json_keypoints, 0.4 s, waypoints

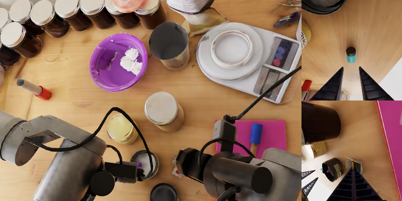R 215 -66 21, 23 60 -76, -26 -72 -64, 3. L 178 157 50, 0 34 -94, -100 0 -1, 36. Camera 163 -205 740, 26 30 -92, 9 -95 -28
{"right": {"points": [186.4, -138.1, 113.1, 217.5, -58.0, 28.6, 211.6, -74.2, 14.1]}, "left": {"points": [177.3, 116.2, 162.8, 150.0, 157.1, 49.8, 205.6, 157.3, 50.1]}}

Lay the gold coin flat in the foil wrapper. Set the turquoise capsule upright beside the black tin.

{"right": {"points": [186.4, -138.2, 113.1, 217.1, -59.0, 27.7, 211.8, -73.4, 14.9]}, "left": {"points": [177.0, 118.9, 129.9, 149.4, 159.7, 16.9, 205.8, 159.9, 17.3]}}
